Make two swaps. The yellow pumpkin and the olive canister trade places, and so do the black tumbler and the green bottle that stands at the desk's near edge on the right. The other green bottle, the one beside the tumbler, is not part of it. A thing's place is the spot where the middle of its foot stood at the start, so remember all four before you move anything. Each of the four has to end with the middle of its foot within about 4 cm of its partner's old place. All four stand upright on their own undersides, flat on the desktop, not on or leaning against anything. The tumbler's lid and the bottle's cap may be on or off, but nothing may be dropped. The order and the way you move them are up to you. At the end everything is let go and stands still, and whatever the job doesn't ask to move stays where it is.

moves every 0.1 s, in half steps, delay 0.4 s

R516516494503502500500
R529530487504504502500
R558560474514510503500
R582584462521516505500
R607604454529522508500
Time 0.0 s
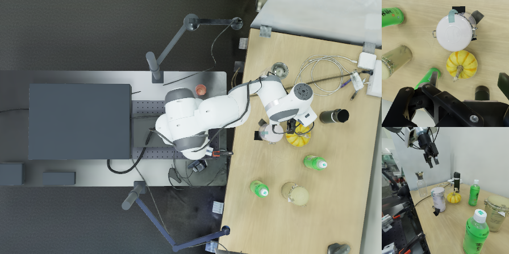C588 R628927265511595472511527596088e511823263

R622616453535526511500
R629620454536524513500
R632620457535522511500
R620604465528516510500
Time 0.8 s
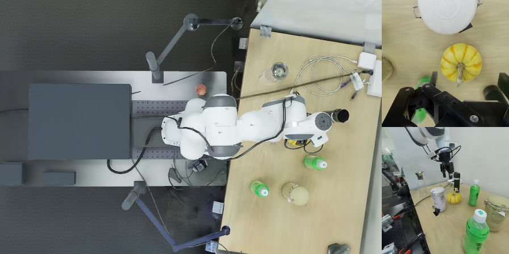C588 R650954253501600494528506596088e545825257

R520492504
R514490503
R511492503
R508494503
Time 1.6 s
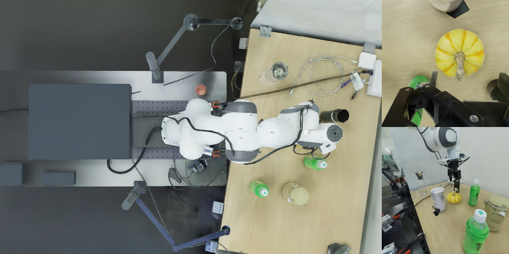C588 R659960251500600499530501595088e559830254

hold
hold
hold
hold
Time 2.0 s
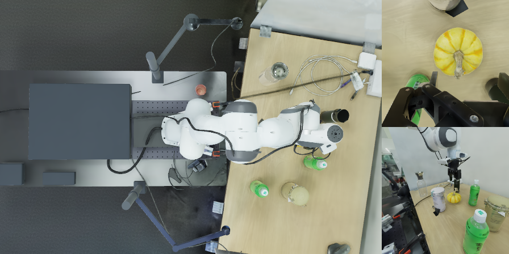C588 R659961251500600500530500595088e559830254

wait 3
R497508500501502501460
R497516500501504501460
R496538498501508501461
R497556500500512500472
R500572500499512499483
R504584502499508496493
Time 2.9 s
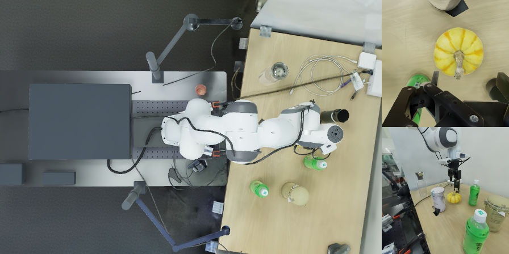C588 R659961251500600500531500595073e560831253

R504580502497506497500
R503574500497504497500
R503556500496504496500
R506542500496502496500
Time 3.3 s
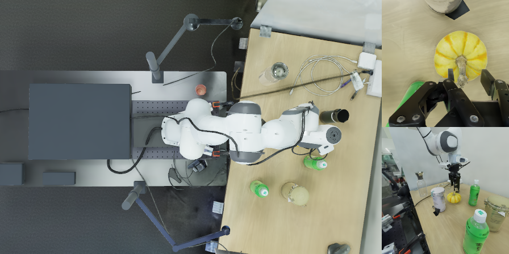C588 R658971251498600501534499594046e565834252

R507526502495502494500
R508518500495502494500
R508510500495502494500
R508506500495502494500
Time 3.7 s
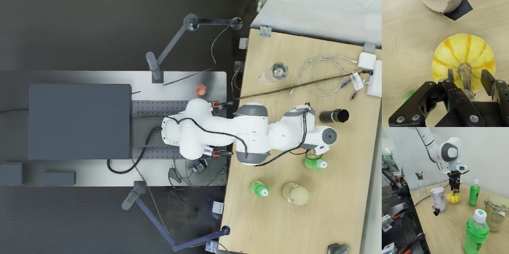C588 R658980251497600502535499594046e570837251

R508502500493502495500
R507502502493502495500
R507502502493500495460
R506502500496500496460
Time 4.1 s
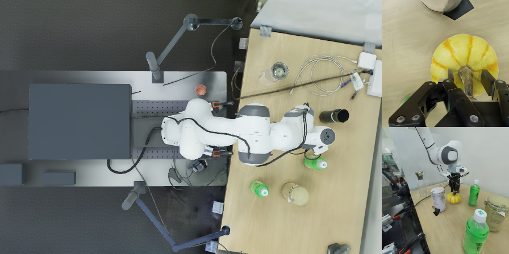C588 R658982251498600502535499594046e571838251

R504502502496500496460
R501502499497502497468
R499502499499500499478
R496500498500500500486
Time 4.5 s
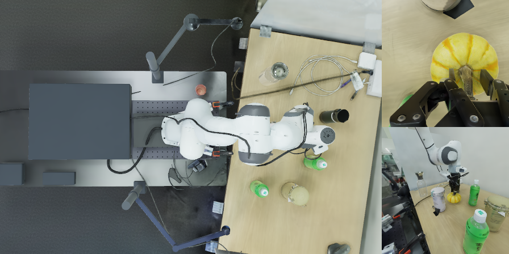C588 R659982251499600501535500594026e572838252

R496500498500500500486
R496500498500500500486
R496500498
R494500500
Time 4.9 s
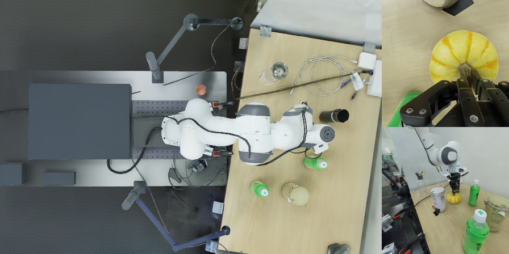C588 R659982251500600500535500593014e571838252

R494500500
R496500498
R496500498
R494500500
R494500500
R496500498
R496500498
R494500500
R494500500
R496500498
R496474498
R496448498
R484412471
R470378444
R440368403
R416370373
R387398365
R367426370
R347466396507498502490
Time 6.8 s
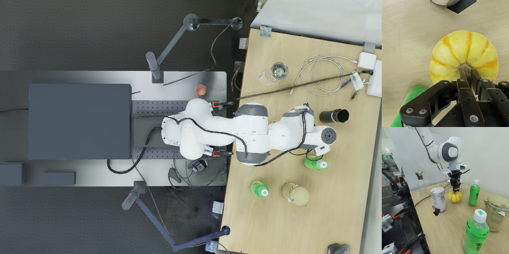C588 R659973245500600498536501593014e566835251

R336496420507496502490
R350524456507496499490
R370544483504496496490
R414544503503496494490
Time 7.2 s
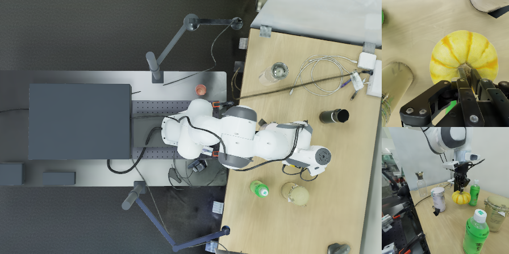C588 R643964221499600497537503593014e553828249

R447540511503496494490
R480524508503498494490
R499516501503498494490
R507510496503498494490
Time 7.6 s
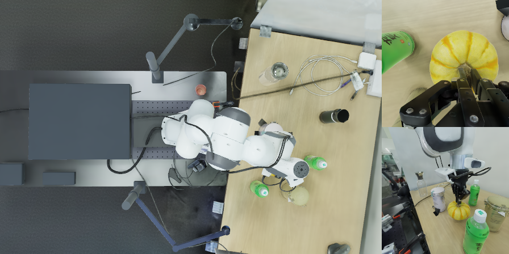C588 R622973215497600499537502593014e547826247

R510508496
R510500496
R507494496
R509490498
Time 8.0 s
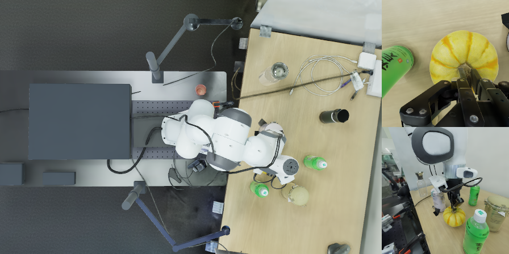C588 R618978216498600498536502593014e548826247

R510488496
R510486496
R509486498
R507488496
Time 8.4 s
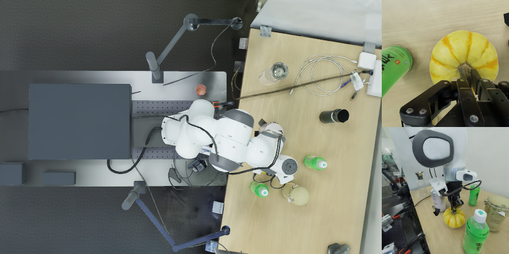C588 R618980216498600498536502593014e550827246

R507488496
R506488500
R504490502
R501492504
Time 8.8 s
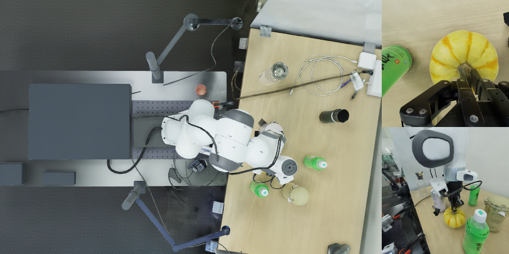C588 R619980216499600499536501593014e550827246

R498496504
R494498503
R494500503
R493502501
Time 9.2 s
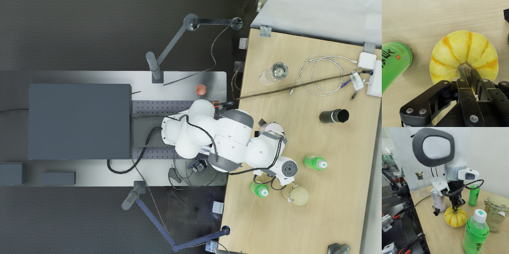C588 R620978215501600499535500594014e549827246

R494500503
hold
R501504499
R506508497499500499490
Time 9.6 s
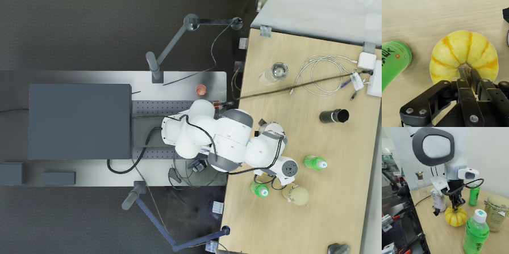C588 R620978215500600500535500594014e549827246

R506514497
R506518497
R504522499
R504524499
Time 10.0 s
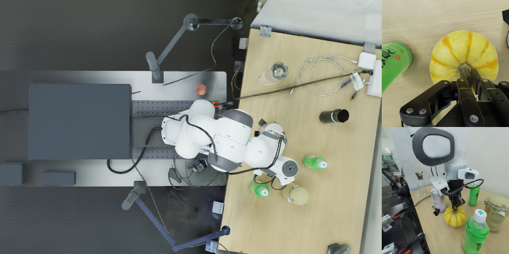C588 R619978216500600500535500594014e549827246

R503526497
R503524497499500499490
R503522497
R504520499499500499490
R504518499499500499532
R506516497499500499532
R506516497499500499531
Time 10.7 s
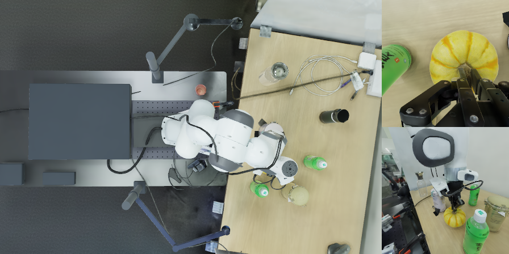C588 R619980216499600500535500594014e550827246

R506516497499500499522
R504516499499500499512
R504516499
R501518499
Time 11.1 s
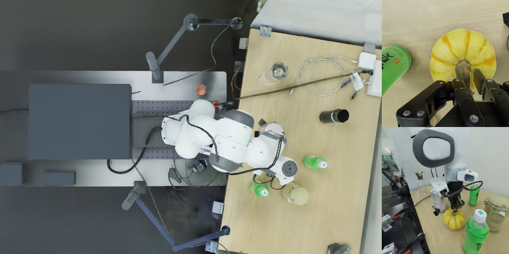C588 R619980216499600500535500594034e550827246

R500516500
R500512500
R500504500
hold
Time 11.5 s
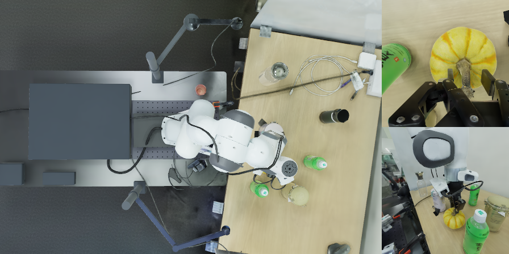C588 R619980216500600500535500594046e551827245

R503496500
R503496500
R503496500
hold
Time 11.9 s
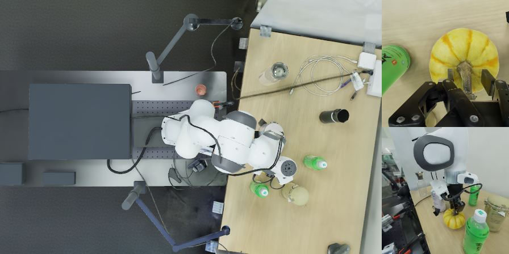C588 R619982216499600500535500594046e552828245

hold
hold
hold
hold
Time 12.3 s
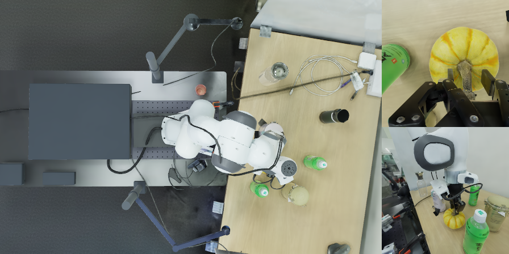C588 R619982216500600500535500594046e552828245

hold
hold
hold
hold
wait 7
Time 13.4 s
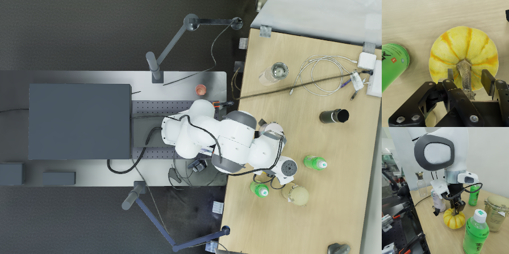C588 R619982216499600500535500594046e552828245

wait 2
R499472499
R499448499
R512406486504506504500
R525372474507512510500
R555366441513520518540
R581376414517526525540
R604414385523530531538
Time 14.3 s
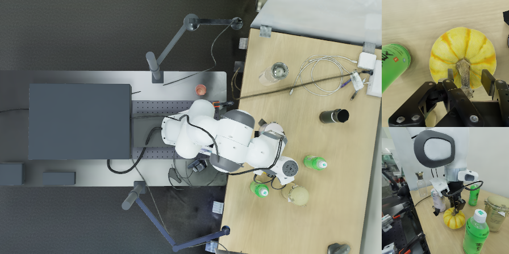C588 R620975216497600501536500593046e547826247

R620454371527534535528
R630498367528534537519
R610532398524526529509
R616544402523524525500
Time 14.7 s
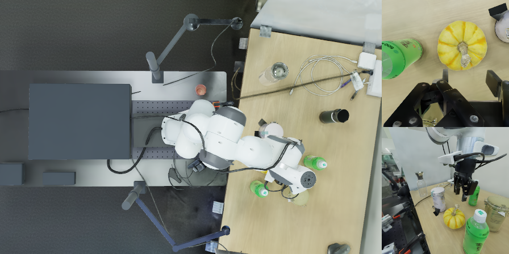C588 R627954207487599507546500589069e546826246

R596540428519518518500
R600532422521520516500
R585530433518516513500
R589528426518516511500
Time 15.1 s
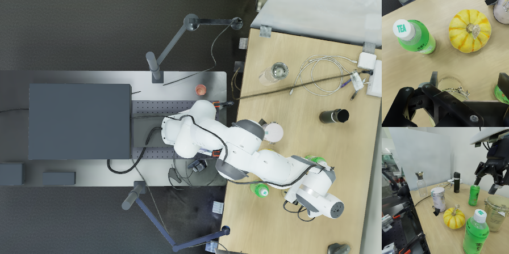C588 R638949190473594519558501581088e562836235

R582534430517516509500
R584536431515514508500
R572540445514510503500
R574538451510508499500
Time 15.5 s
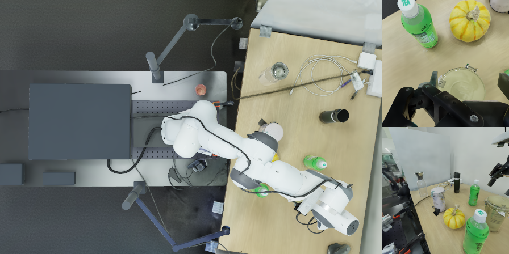C588 R647949180465590526565503576088e576851225

R570530458507506493500
R559526467509504495500
R555522474506502489500e520660460
R555514480503502486500
